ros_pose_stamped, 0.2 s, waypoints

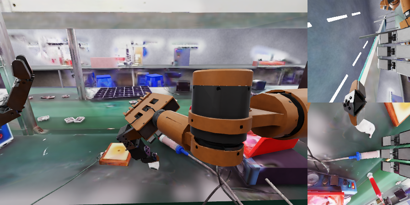R 458 -5 63, -7 -46 -88, -91 40 -13, 75, tips -131 -45 138, -179 -130 130, -154 -158 128, -129 -184 115. L 390 354 362, 35 -27 90, -15 -96 -23, 69, tips -133 53 134, -161 132 129, -136 160 129, -111 184 117. Base. Camera 72 0 364, 94 0 -35, 0 -100 0
right_pose: {position: {x: 0.4584, y: -0.0048, z: 0.0631}, orientation: {x: 0.518, y: -0.821, z: 0.182, w: 0.158}}
right_gripper: {position: 0.0750}
right_thumb: {thumb_x: -0.1306, thumb_y: -0.0454, thumb_z: 0.1379}
right_index: {index_x: -0.1785, index_y: -0.1298, index_z: 0.1301}
right_middle: {middle_x: -0.1541, middle_y: -0.1585, middle_z: 0.1283}
right_ring: {ring_x: -0.1293, ring_y: -0.1841, ring_z: 0.1153}
left_pose: {position: {x: 0.3900, y: 0.3540, z: 0.3620}, orientation: {x: 0.185, y: -0.130, z: 0.973, w: 0.050}}
left_gripper: {position: 0.0687}
left_thumb: {thumb_x: -0.1333, thumb_y: 0.0532, thumb_z: 0.1338}
left_index: {index_x: -0.1612, index_y: 0.1320, index_z: 0.1293}
left_middle: {middle_x: -0.1364, middle_y: 0.1596, middle_z: 0.1285}
left_ring: {ring_x: -0.1110, ring_y: 0.1844, ring_z: 0.1166}
base: {forward: 0.0000, left: 0.0000, turn_left: 0.000}

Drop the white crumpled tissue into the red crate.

right_pose: {position: {x: 0.4595, y: -0.0055, z: 0.0619}, orientation: {x: 0.512, y: -0.826, z: 0.177, w: 0.155}}
right_gripper: {position: 0.0743}
right_middle: {middle_x: -0.1542, middle_y: -0.1586, middle_z: 0.1282}
left_pose: {position: {x: 0.3899, y: 0.3541, z: 0.3620}, orientation: {x: 0.185, y: -0.130, z: 0.973, w: 0.050}}
left_gripper: {position: 0.0677}
left_thumb: {thumb_x: -0.1334, thumb_y: 0.0529, thumb_z: 0.1340}
left_index: {index_x: -0.1607, index_y: 0.1315, index_z: 0.1294}
left_middle: {middle_x: -0.1362, middle_y: 0.1594, middle_z: 0.1286}
left_ring: {ring_x: -0.1103, ring_y: 0.1837, ring_z: 0.1167}
base: {forward: -0.0002, left: 0.0001, turn_left: 0.001}
